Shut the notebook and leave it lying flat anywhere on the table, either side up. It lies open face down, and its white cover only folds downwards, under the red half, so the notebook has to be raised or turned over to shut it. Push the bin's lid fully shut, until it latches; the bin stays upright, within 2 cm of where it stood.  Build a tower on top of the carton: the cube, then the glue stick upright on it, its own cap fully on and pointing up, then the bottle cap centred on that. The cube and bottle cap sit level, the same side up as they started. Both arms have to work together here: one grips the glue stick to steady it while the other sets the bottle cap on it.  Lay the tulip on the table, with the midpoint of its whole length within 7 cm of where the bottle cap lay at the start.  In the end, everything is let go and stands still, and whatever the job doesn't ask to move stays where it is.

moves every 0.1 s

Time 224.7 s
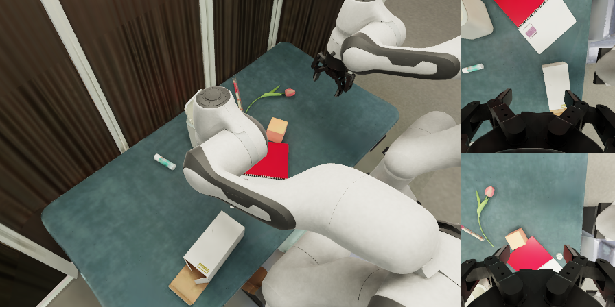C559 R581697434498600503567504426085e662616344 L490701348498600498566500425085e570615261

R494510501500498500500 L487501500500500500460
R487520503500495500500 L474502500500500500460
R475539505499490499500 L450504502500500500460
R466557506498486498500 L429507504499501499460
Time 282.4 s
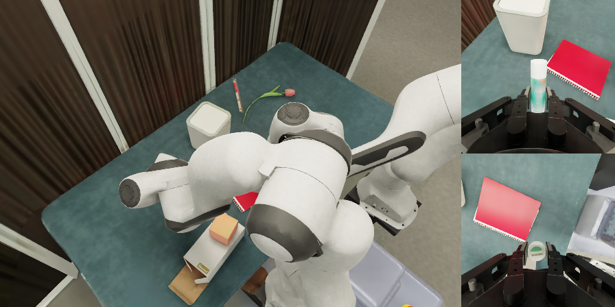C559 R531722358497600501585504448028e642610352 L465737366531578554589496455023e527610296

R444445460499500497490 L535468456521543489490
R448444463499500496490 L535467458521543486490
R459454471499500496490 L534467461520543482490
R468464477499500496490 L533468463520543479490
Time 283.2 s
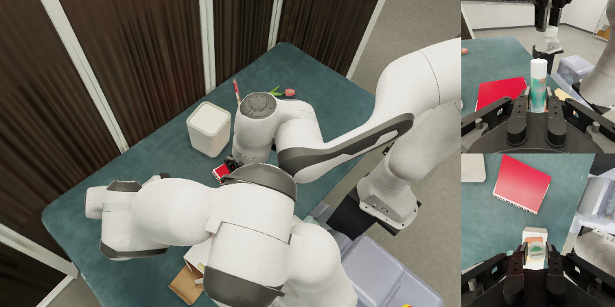C559 R511702345496600499585502447028e629609359 L486721339589543517521494402023e507618282

R507500499502500496490 L529490465507540473490
R507499499502499497490 L526497467505537475490
R505499499 L519506476504528480490
R503499499 L512512484504519485490
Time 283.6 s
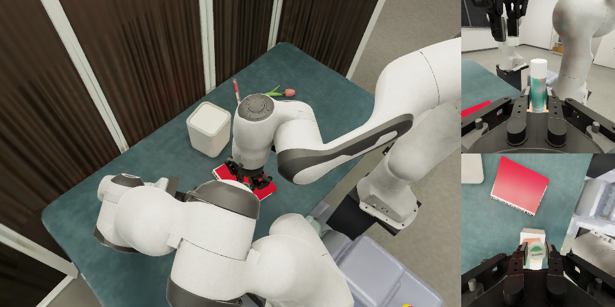C559 R512702344499600500585501448028e628609359 L494723329596524485486495401023e493627280

R502499501 L506507491503511489490
R502499502 L502500494503506492490
R501500502 L499494496503503494490
L498491497503502496490
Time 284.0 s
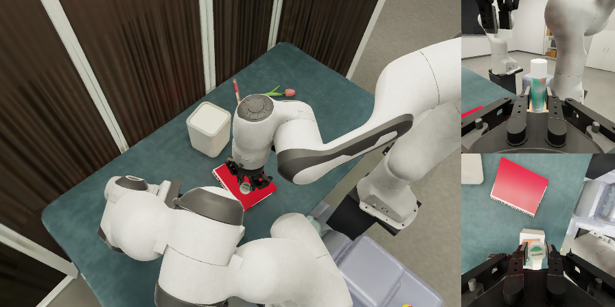C559 R512702345500600500585500448028e628609359 L494726328596519480481496402023e488632279

L499491497502502497490
L501491497502502497490
L501493498502502497490
L502495499502502498490
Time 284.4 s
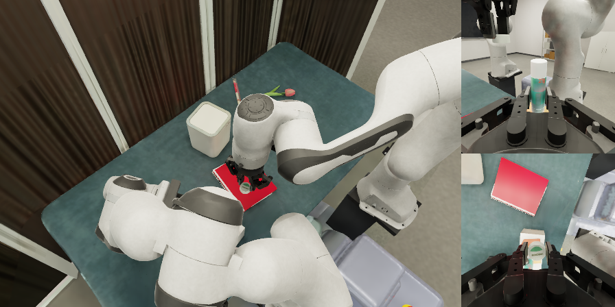C559 R512702345499600500585501448028e628609359 L494724328596517479479498402023e488632279

L501498500
hold
hold
hold
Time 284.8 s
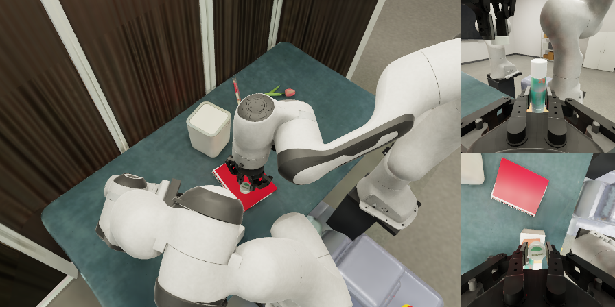C559 R512702345499600501585501448028e628609359 L494724328596517478478499402023e488632280

hold
hold
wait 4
R497500497500493500490 L502502500
R494500494500487500490 L504504500500500502490
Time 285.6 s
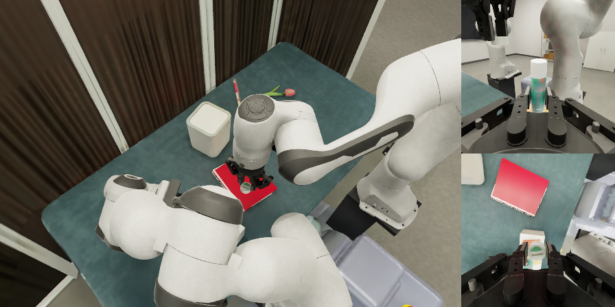C559 R513702345499600501587501450028e628609359 L494724328596517478478499402023e488632280

R489501490500475500490 L504506500
R484501484499465500490 L504508500
R478502480498458500490 L504509500
R473502477497454499490 L504511500
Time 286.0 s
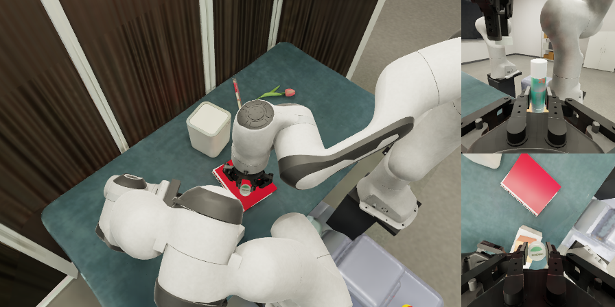C559 R511702343499600504598502481028e626609360 L494724328596517478478499402023e488632280

R470503476496452499490 L504512500
R469504475496451498490 L504512500
R469504475496450498490 L503512500
R469505474496450498490 L503512500
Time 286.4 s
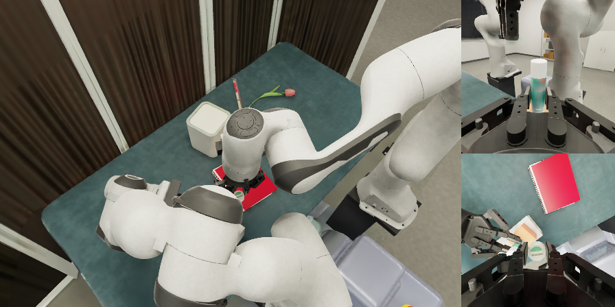C559 R505702338498600504595501530028e619610365 L494725327596517478478499402023e488632280

R470504474496450498490 L503512500
R471504475496451498490 L503512500
R473505477496456498490 L504512501
R476506479496460497490 L504512501
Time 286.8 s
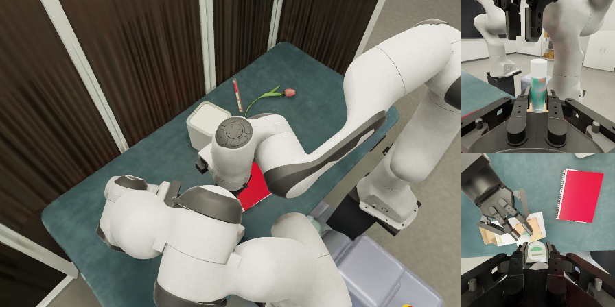C559 R499703333497600503571500570028e611612370 L494726327596517478478499402023e487633280

R480511483497470497490 L504512501
R484515486497478497490 L503512501
R488513489497487497490 L503511500
R491508491497492498490 L503510500
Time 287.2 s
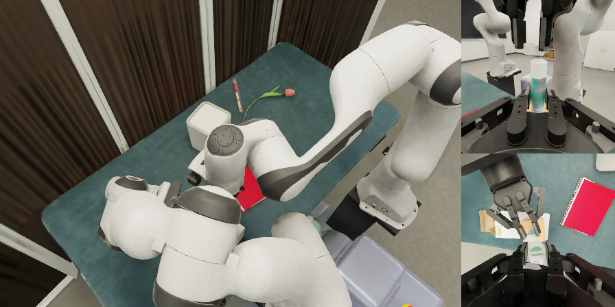C559 R496707330498600502555499584028e605614373 L494726327596517478478499402023e487633280

R492503493497496498490 L503510501
R492500494497497499490 L503509501
R493499494498498499490 L503509501
R493500494 L503508501
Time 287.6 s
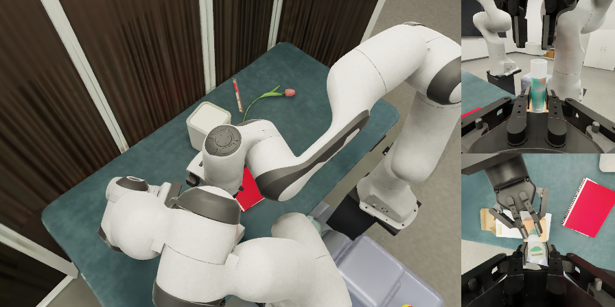C559 R496707329499600501553500585028e604615374 L495728328596518478478499402023e487633280

R494501495 L503505500
R496501497 L501503500
R498501499
hold
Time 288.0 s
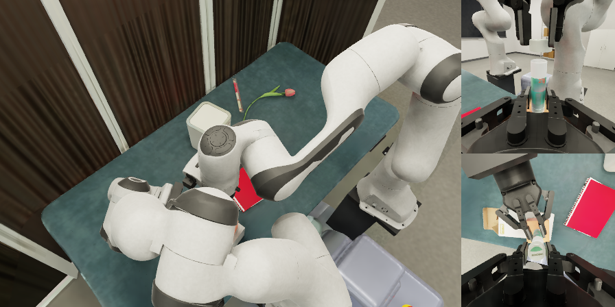C559 R494708328500600499552501585028e602616375 L495729328596518478478499402023e486634280

hold
R502499500
R502499500
R502499500
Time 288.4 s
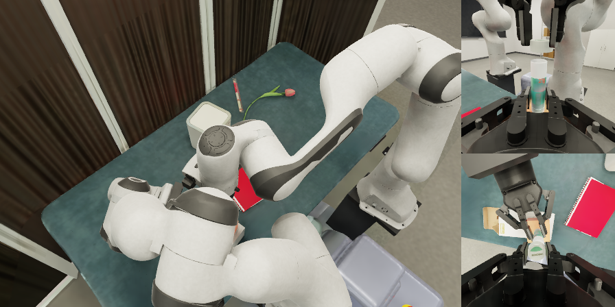C559 R494708328500600499552501585028e601616376 L495729328596518478478499402023e486634280

R501499501
R501499502
R501499502
R501499502
R502501503
R502504505
R502506505
R502508505
R502510505
R501511504
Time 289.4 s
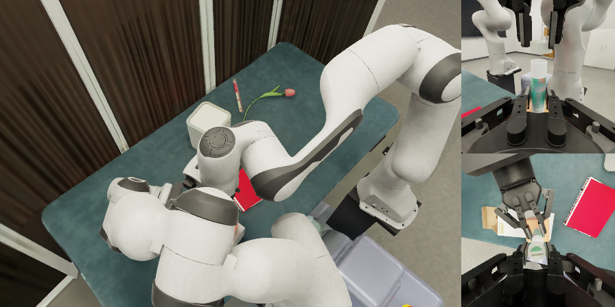C559 R495709328501600500552500586028e601616376 L495729328596518478478499402023e486634280

R500511504
R499511503
R499510502
R498510501
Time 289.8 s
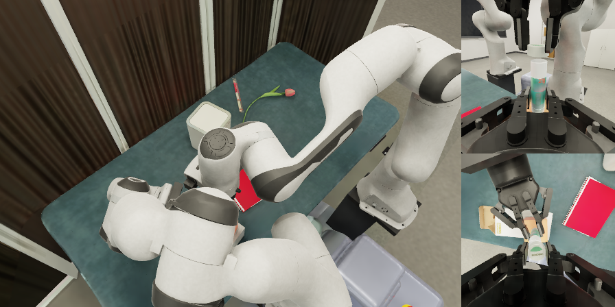C559 R495710329501600501551499586028e601616376 L495729328596518478478499402023e486634280

R497509501
R497508501
R496508500
R496508500
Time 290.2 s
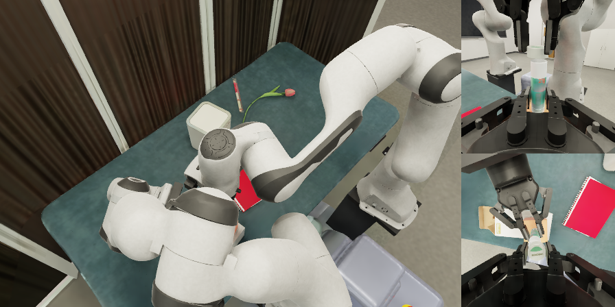C559 R495710329501600501552499586028e601616376 L495729328596518478478499402023e486634280

R497507500
R498505500
R499503499
R500502499
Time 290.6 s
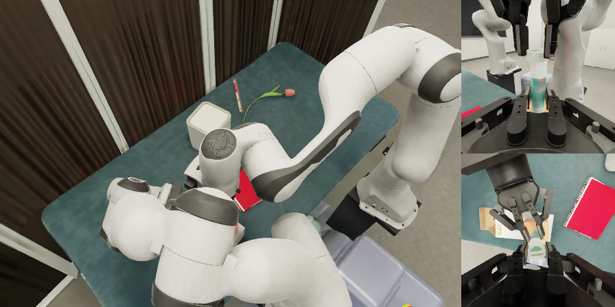C559 R495711329500600500552500586028e601616376 L495729327596518478478499402023e486634280

L501498500
L501498500
L501498500
L501498500
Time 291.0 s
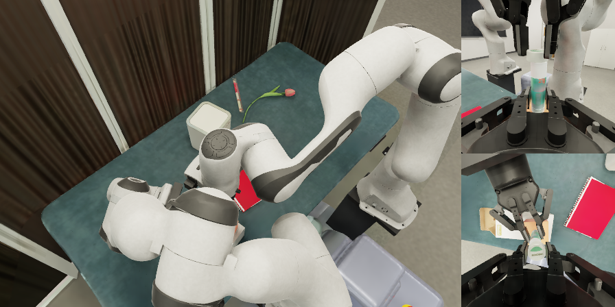C559 R494711329500600500552500585028e601616376 L495729327596519478478499402023e486634279

L501498501
L501498501
L501498501
L501498500
L501498501
R499499499 L501498500
R499496499 L501498500
R498495498 L501498500
R497494498 L501498500
R497495498 L501498500
R497496498 L501498500
R497498498 L501499500
R497499498 L501499500
R497501498 L502499500
R497502498 L502499500
R497502498 L502499500
R497502498 L502499500
R497502498 L502499500
R497502498
R497502498
R497502499
R497502499
R497502499
R497502499
R497502499
R497502499
R497502499
R497502499
R497502499499500500525
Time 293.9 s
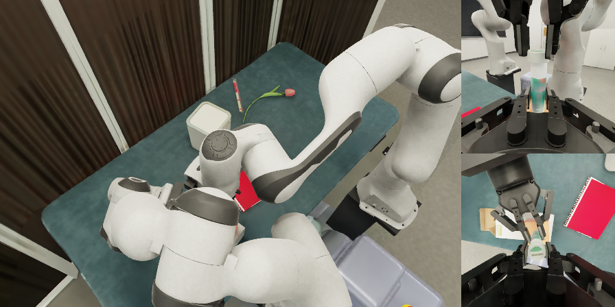C559 R494711329499600500552500585028e601616376 L495729327596518478478499402023e486634280

R497502499499500500525
R497502499499500500525
R497500500499500500517 L497504500
R497488500500500500508 L495508499501499502533
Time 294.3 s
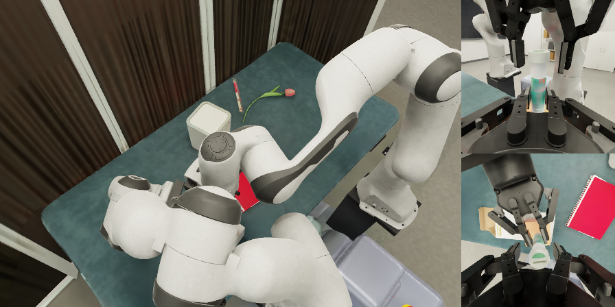C559 R494714329500600499552501585053e600617376 L496726328596517478478498403023e487633280

R497479500 L496510499501499502533
R498463501501500500508 L496510499501499501533
R501450503501499500508 L497510499501499501525
R515461528500496498505 L497508499501500501516
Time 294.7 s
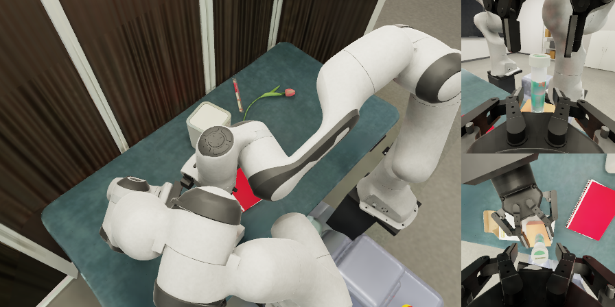C559 R492708329498600499553502585061e601616376 L495727328596518479479498402053e487633279

R528476550499493496500 L498506499501501500507
R539494573499491495500 L494504501
R545507586499490495500 L489502502
R549513588499489495500 L477500506
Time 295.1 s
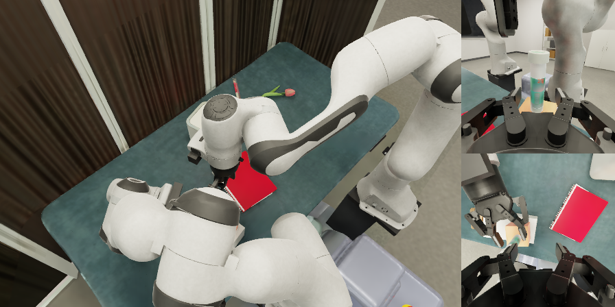C559 R499707349503600497547501588061e610612374 L495729328596518480480498402056e486634279

R549514586499489496500 L466497508
R547513583499489497500 L452494512
R546512581499489498500 L441491514
R544512579499488498500 L443491514
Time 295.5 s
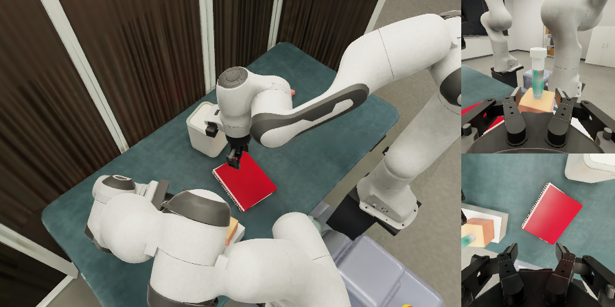C559 R510713376509600497538500592061e617610372 L483728330596520480480500402056e482638280

R543512578498488498500 L448493513
R542513577498489498500 L465496510498501497500
R541513577497489498500 L479497506498501497500
R540513578497489498500 L489497504498501497500
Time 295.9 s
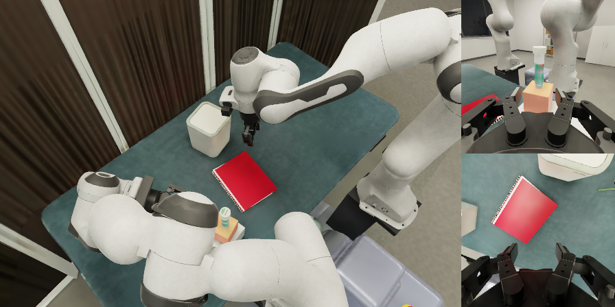C559 R521718400513599496530500595061e620609374 L474727332596520481480501402056e478645282

R539513579498488497500 L494496502498502498500
R538515580499487497500 L495495501498502498500
R535518579499487497500 L495494501497502499500
R534523578498487497500 L496495501
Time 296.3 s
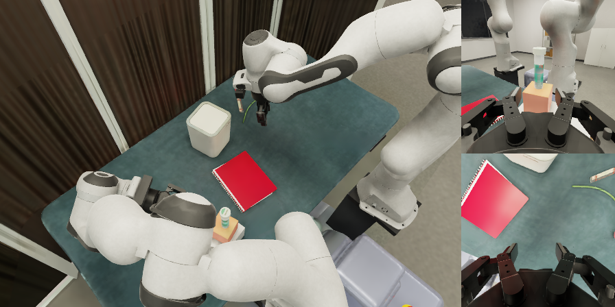C559 R533724426518598497520499598061e620610380 L473727333596519479479500402056e477646283

R533526578498488496500 L497498501
R531529577497488496500
R528529578497488496500
R526529579497488497500
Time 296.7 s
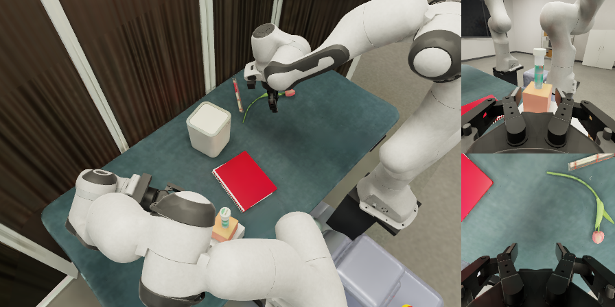C559 R545734449523597499510498599061e617613392 L472726333596518478478499402056e476647283

R525529581497488497500
R524529582497488497500
R524530582497489497500
R524530583498489497500
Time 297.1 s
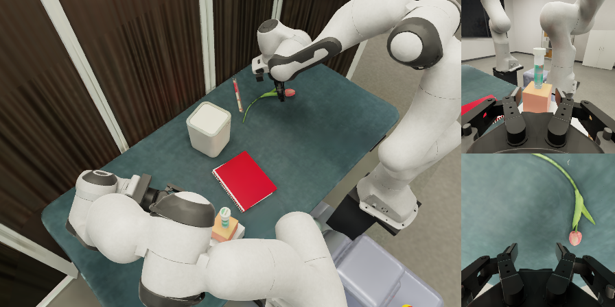C559 R554744472528596501500499600061e614619406 L472726333596518478478498402056e476647283

R524530584498489497500
R521529575498490498500
R518528565498491499500
R512525546498494500500
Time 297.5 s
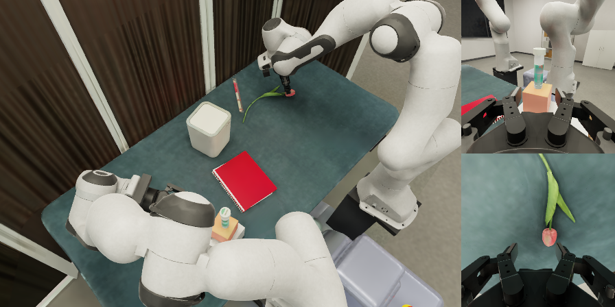C559 R563756491531595503492500600061e612628419 L472726333596518478478498402056e476647283

R508522531499495500500
R503511519499497501500
R499500513499497501500
R498492511
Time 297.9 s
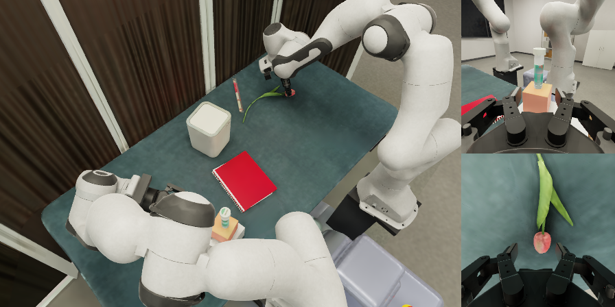C559 R565763495532595502490501600061e611632424 L472726333596518478478498402056e476647283

R498487511
R499487510
R499488509
R500489506
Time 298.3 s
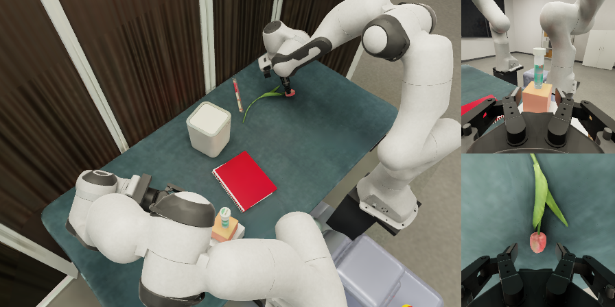C559 R564762497531595503489500599061e611632424 L472726333596518478478498402056e476647283

R502492503
R503494499
R502496496
R500497495
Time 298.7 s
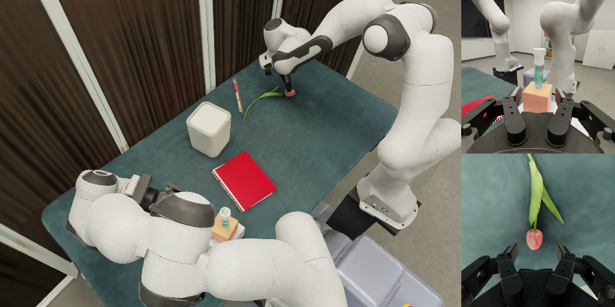C559 R564760499531595503488500599061e612632424 L472726333596518479478499402056e476647283

R499498495
R499498496
R500499497
R501500498
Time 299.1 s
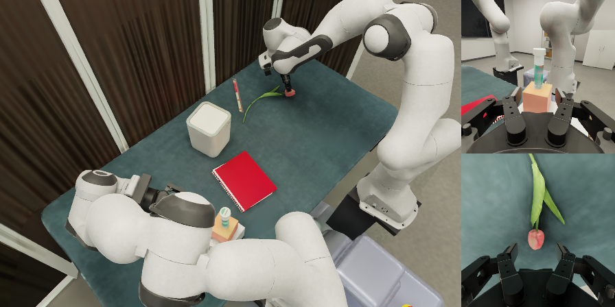C559 R564760498531595503488501599061e612632424 L472726333596518479479499402056e476647283

R501501498
R501501499
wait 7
R503507500501501500500
R506514500501502500500
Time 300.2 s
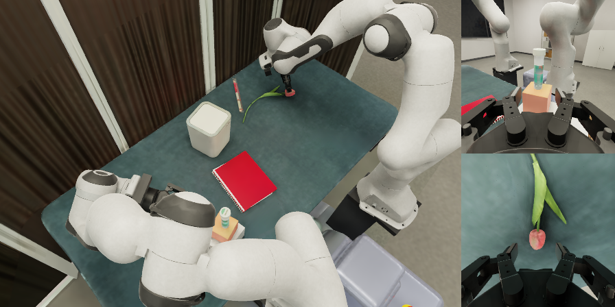C559 R564760497531595502489502599061e612632424 L472726333596518478478499402056e476647283

R508522500
R508527503
R507530505
R506531506
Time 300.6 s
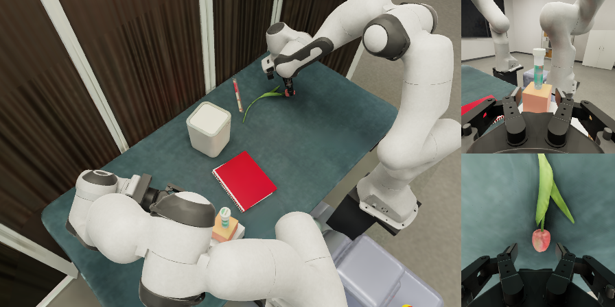C559 R567765496531595500489503599061e612633425 L472726333596518478478499402056e476647283

R504529507
R503525508503501500500
R502520509503501500500
R501515509504501500500
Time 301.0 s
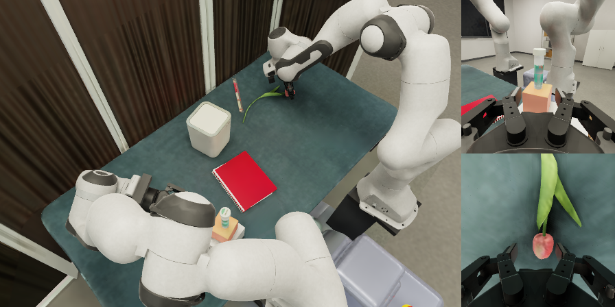C559 R569770495530595499490504599061e612635427 L472726333596518479478499402056e476647283

R500511510504501499460
R499509509504501499460
R499509509504501499460
R499509509504501499460
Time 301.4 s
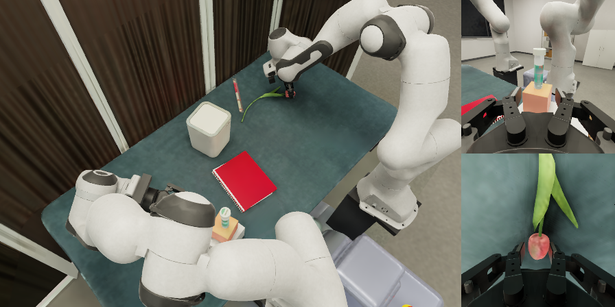C559 R569771496530595499490504599034e612635427 L472726333596518479478499402056e476647283

R499509509504501499461
R498508508503500499471
R498499506502500500475
R498490504501500500475
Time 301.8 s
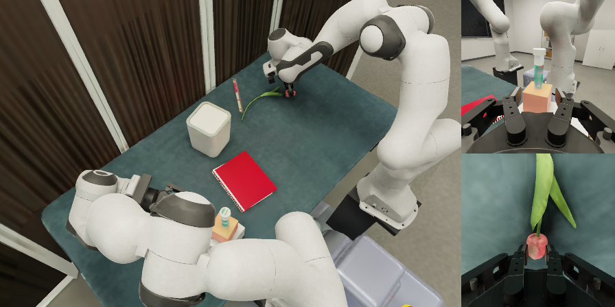C559 R569771497531595502490501600025e612635428 L472726333596518479478499402056e476647283

R496482492501506500475
R495473479500512500490
R492474460500520500490
R491476442499526500490
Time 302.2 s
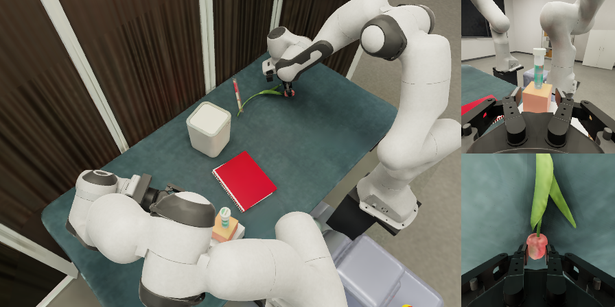C559 R567769494530595500503499600025e612634426 L472726333596518479478499402056e476647283

R492480430498529499490
R494483424497531499490
R496484424497532499490
R497484425498532499490
